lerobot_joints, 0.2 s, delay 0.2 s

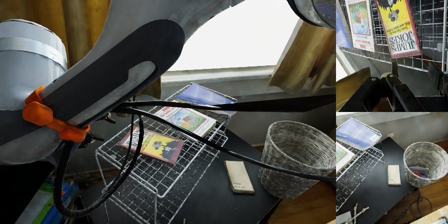R joints 45 36 18 -88 -47 92 49, 443 431 495, 34 -60 -73, -32 65 -69, 49. Camera 11 445 870, 74 -31 -60, -34 -94 7
{"j1.pos": 44.5, "j2.pos": 35.6, "j3.pos": 18.4, "j4.pos": -88.3, "j5.pos": -46.6, "j6.pos": 91.7, "j7.pos": 49.5, "grip.pos": 55}

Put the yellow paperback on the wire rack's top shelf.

{"j1.pos": 44.5, "j2.pos": 35.0, "j3.pos": 18.5, "j4.pos": -88.6, "j5.pos": -46.3, "j6.pos": 90.5, "j7.pos": 47.9, "grip.pos": 55}
